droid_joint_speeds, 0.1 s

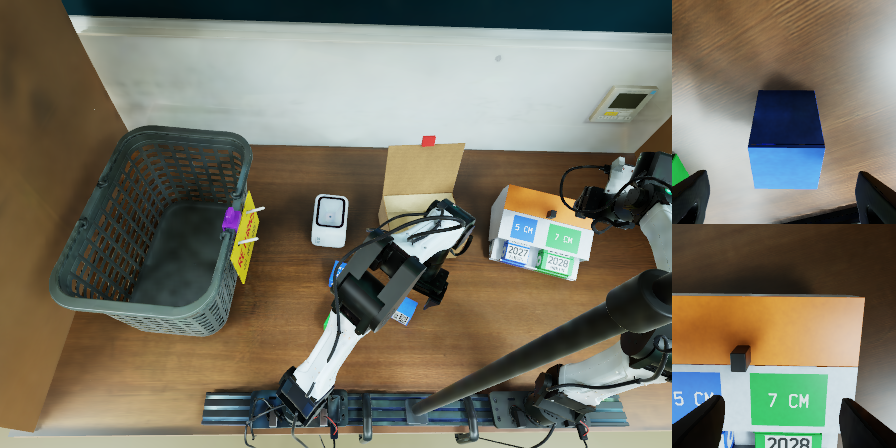R joints -23 92 79 -42 -4 -4, 396 -400 216, 55 -15 -82, -26 -97 0, 59. L joints -46 120 94 -78 3 -14, 233 3 85, -22 12 -97, -49 -87 0, 76. Camera -119 211 940, 54 -3 -84, 0 -100 4

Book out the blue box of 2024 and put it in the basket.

[0.00, 0.00, 0.00, 0.00, 0.00, 0.00, 0.40, -0.03, 0.00, -0.25, 0.30, -0.02, -0.01, 0.24]
